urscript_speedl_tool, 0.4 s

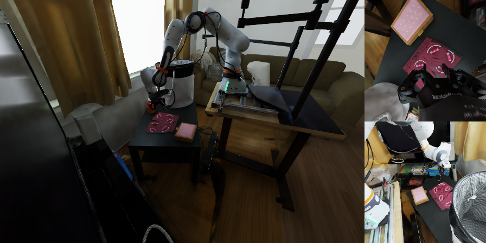R -184 580 1033, 26 97 -3, -84 21 -50, 56. Camera 744, 0 55 83, 100 0 0

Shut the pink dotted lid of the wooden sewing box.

speedl(in_tool([-0.071, 0.019, -0.041, -0.21, -0.29, -0.54]), a=5)
rq_move(94)
